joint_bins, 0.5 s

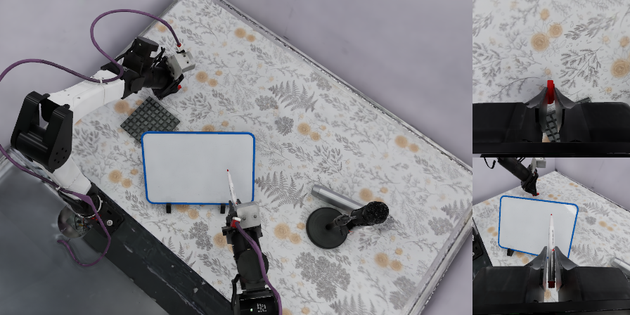R joints 46 57 34 12 -5 2, 235 -33 213, 61 77 -19, 78 -63 -3, 9. L joints 10 100 62 -15 20 30, 415 342 58, 62 -23 -75, -41 -91 -6, 13. Camera 112 -133 1086, 23 18 -96, 63 -78 0

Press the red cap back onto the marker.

128 128 128 128 128 128 0 95 84 97 165 160 183 0
